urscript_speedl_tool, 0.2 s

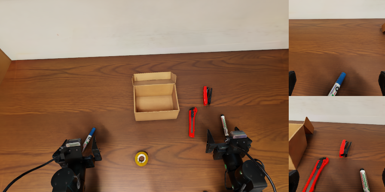R 269 639 212, -4 20 98, 100 -8 6, 93. L -246 643 181, -15 27 95, 99 8 13, 93. Camera 792, -2 87 49, 100 2 0

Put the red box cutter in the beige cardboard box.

speedl(in_tool([0.004, -0.012, 0.014, 0.02, -0.17, 0.07]), a=5) # right
rq_move(0) # right
speedl(in_tool([0.000, 0.000, 0.000, 0.00, 0.00, 0.00]), a=5) # left
rq_move(2) # left
